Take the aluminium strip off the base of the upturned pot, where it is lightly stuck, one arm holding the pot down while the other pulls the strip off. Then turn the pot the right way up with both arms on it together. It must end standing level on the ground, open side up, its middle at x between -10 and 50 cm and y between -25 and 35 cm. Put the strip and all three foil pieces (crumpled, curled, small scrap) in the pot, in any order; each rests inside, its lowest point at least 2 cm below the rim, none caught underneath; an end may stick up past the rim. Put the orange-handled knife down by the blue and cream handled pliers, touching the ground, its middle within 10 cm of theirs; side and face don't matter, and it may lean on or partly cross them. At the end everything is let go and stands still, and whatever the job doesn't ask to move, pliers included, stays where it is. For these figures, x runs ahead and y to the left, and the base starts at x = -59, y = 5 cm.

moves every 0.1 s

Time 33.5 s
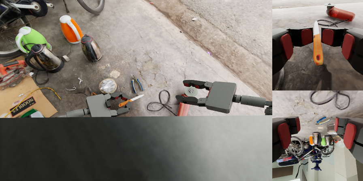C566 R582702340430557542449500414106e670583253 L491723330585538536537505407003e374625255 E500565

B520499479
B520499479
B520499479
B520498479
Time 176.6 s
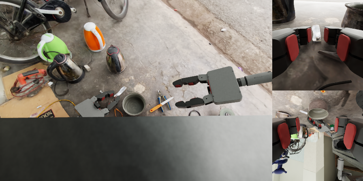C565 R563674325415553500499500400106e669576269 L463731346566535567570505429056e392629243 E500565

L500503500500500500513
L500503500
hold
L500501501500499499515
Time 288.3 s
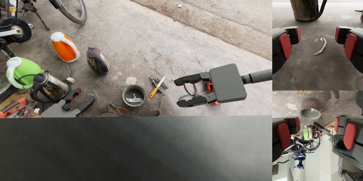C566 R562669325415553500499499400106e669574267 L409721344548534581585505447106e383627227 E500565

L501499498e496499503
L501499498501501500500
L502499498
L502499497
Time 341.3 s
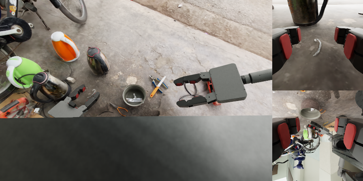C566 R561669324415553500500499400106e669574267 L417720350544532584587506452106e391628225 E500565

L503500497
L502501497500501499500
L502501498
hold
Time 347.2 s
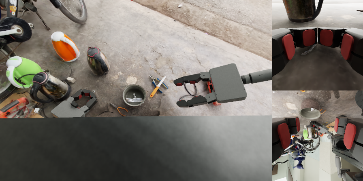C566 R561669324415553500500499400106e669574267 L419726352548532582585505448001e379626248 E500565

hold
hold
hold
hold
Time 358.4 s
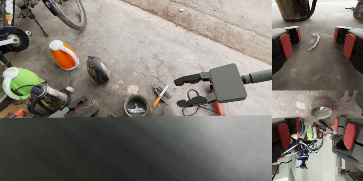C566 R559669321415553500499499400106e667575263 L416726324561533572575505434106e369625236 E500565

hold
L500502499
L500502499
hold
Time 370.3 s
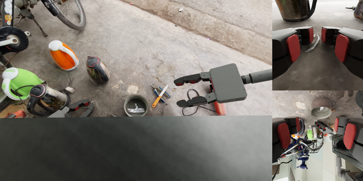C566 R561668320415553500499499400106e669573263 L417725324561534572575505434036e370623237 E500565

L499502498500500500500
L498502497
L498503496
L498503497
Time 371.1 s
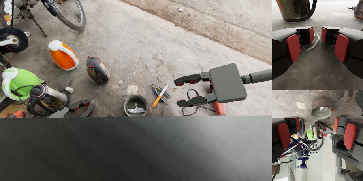C566 R561668320415553500499499400106e669573263 L417725323560534572576505435036e369623236 E500565

L499502499
L500502499
L500503498
L499503498
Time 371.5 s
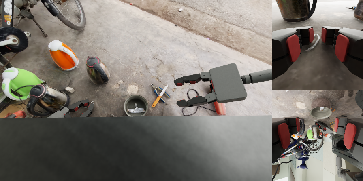C566 R561668320415553500499499400106e669573263 L417725323560534572576505435036e369623236 E500565

L499502499
L500502499
L499503499
L499504498
L500504498500500500468
L499504498500500500468
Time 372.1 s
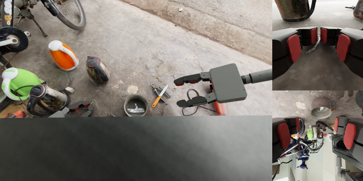C566 R561668320415553500499499400106e669573263 L417726323560534572575506434005e369623236 E500565

L499504499
L499503499
L499502499
hold
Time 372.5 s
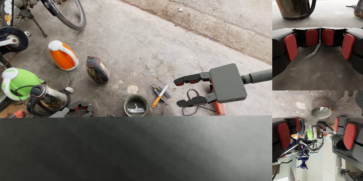C566 R561668320415553500499499400106e669573263 L417726322560535572576505435002e369623236 E500565

L500502500
L500502500
L499502499
L499502499
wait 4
L500499499500500500500
L500497499
L499495499
L500494500
L500492500
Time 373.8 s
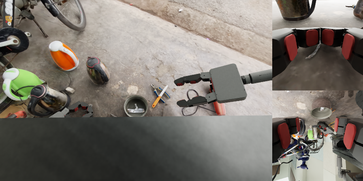C566 R561669321415553500499499400106e669573263 L417727322560535572576505435002e370623234 E500565

L500491500e508500452
L501489500e509502441
L500491496e504501449
R500502500 L501495496e500501470
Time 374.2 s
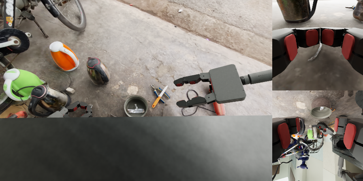C565 R561666325415553499501499400106e669570270 L416721324558536573576506436002e373620225 E500565

L501498498e500502484
Le499502489
Le499502490
Le499502490
Le499502490
Le499502490
Le500502490
Le500502489
L500498500500500500507
L500497500
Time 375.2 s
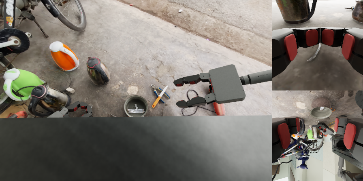C565 R561667325415553499501499400106e669570270 L416720324559536573576506435002e373620223 E500565

L500498500
hold
hold
hold
L500498500500500500514
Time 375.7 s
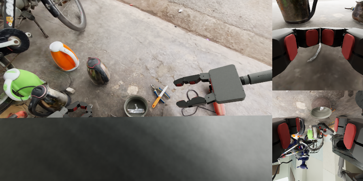C565 R561667325415553499501499400106e669570270 L416720324559536573576506436002e373620222 E500565

L500498500500500500505
hold
hold
hold
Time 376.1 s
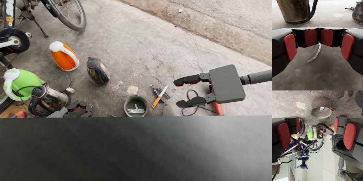C565 R561667325415553499501499400106e669570270 L416720324559536573576506436001e373619222 E500565

L500499500500500500505
L500499500500500500505
L500499500500500500505
L500499500500500500505
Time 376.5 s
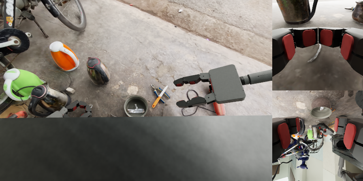C565 R561667325415553499501499400106e669570270 L416720324559536573576506436001e373619222 E500565

L500499500500500500505
L500500500499500500505
L500500500500500500505
L500500499500500500505
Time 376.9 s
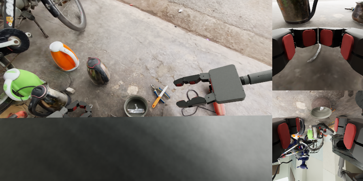C565 R561667325415553499501499400106e669570270 L416720324559536572576505436001e373619221 E500565

L500499500500500500505
L500499500500500500505
L500500500500500500505
L500500500500500500505
L500499500500500500507
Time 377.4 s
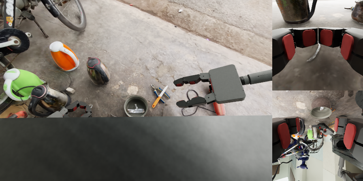C565 R561667325415553499501499400106e669570270 L416720324559536572576506435002e373619221 E500565

L500498500500500500507
L500499500500500500505
hold
L500499500500500500505
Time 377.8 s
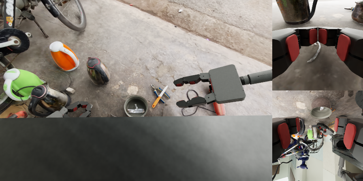C565 R561667325415553499501499400106e669570270 L416719324559536572576506435003e373619221 E500565

L500499500500500500505
hold
hold
L500500500500500500505
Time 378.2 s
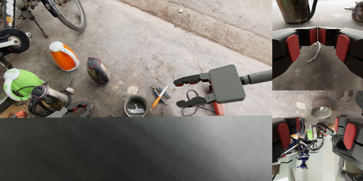C565 R561667325415553499501499400106e669570270 L416719324559536572576506435006e373619220 E500565

L500500500500500500505
hold
hold
hold
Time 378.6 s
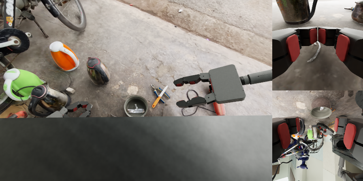C565 R561667325415553499501499400106e669570270 L416719324559536572576506435003e373619220 E500565

L500499500500500500505
L500499500500500500505
hold
hold
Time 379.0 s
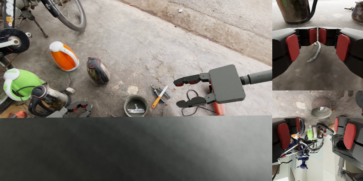C565 R561667325415553499501499400106e669570270 L416719324559536572576506435003e373619220 E500565

hold
L500500500500500500505
hold
hold
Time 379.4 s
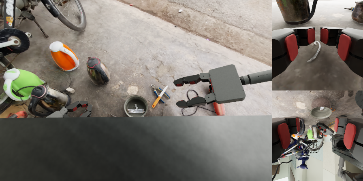C565 R561667325415553499501499400106e669570270 L416719324559536572576506435005e373619220 E500565

hold
hold
hold
L500499500500500500505
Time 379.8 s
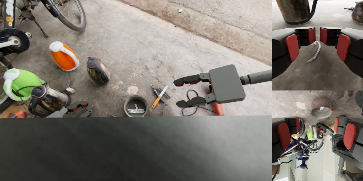C565 R561667325415553499501499400106e669570270 L416719324559536572576506435009e373619220 E500565

hold
hold
hold
hold
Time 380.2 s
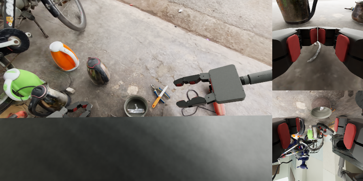C565 R561667325415553499501499400106e669570270 L416719324559536572576506435003e373619220 E500565

hold
hold
hold
hold
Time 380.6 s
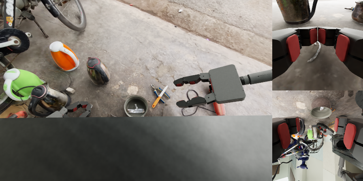C565 R561667325415553499501499400106e669570270 L416719324559536573576506436003e373619220 E500565

L500500500500500500505
hold
hold
hold
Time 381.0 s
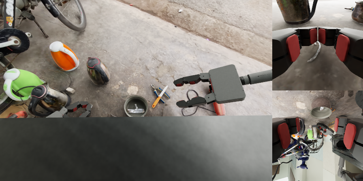C565 R561667325415553499501499400106e669570270 L416719324559536573576506436003e373619220 E500565

hold
hold
hold
hold
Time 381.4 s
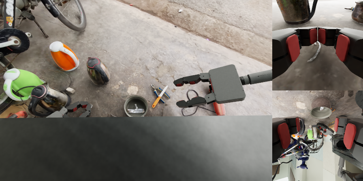C565 R561667325415553499501499400106e669570270 L416719324559536573576506436003e373619220 E500565

L500499501500500500505
L500500500500500500505
hold
hold
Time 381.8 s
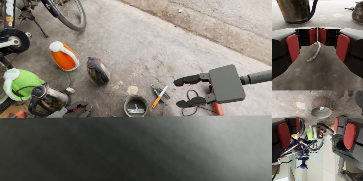C565 R561667325415553499501499400106e669570270 L416720324559536573576505436003e373619220 E500565

L500499501500500500505
L500499500500500500505
hold
hold
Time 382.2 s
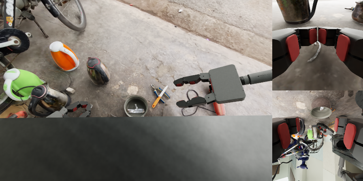C565 R561667325415553499501499400106e669570270 L416719324559536573576506436003e373619220 E500565

hold
L500500500500500500505
hold
L500499500
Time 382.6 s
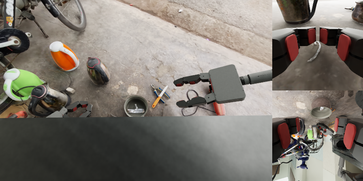C565 R561667325415553499501499400106e669570270 L416719324559536573576506436003e373619220 E500565

hold
hold
hold
hold
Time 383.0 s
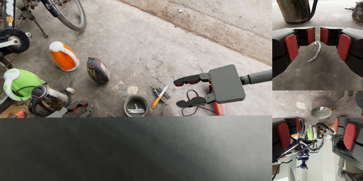C565 R561667325415553499501499400106e669570270 L416719324559536573576506436005e373619220 E500565

hold
hold
hold
hold
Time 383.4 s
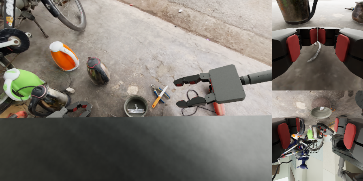C565 R561667325415553499501499400106e669570270 L416719324559536573576506436005e373619220 E500565

hold
hold
hold
hold
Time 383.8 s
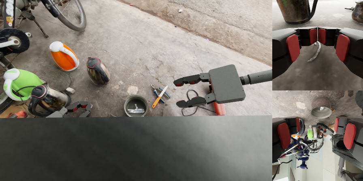C565 R561667325415553499501499400106e669570270 L416719324559536573576506436003e373619220 E500565

L500499500
L500498500
hold
hold
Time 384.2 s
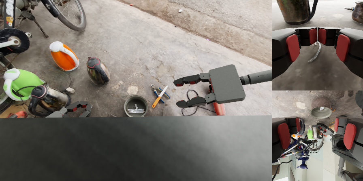C565 R561667325415553499501499400106e669570270 L416719324559536573576506436003e373619220 E500565

hold
hold
hold
hold
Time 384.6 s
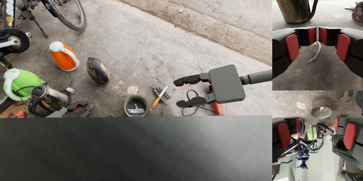C565 R561667325415553499501499400106e669570270 L416719324559536573576506436003e373619220 E500565

hold
hold
hold
hold
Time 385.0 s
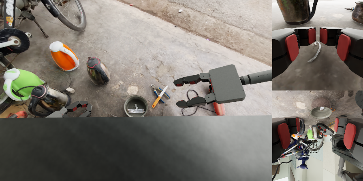C565 R561667325415553499501499400106e669570270 L416719324559536573576506436003e373619220 E500565

L500499501
L500499500
hold
hold
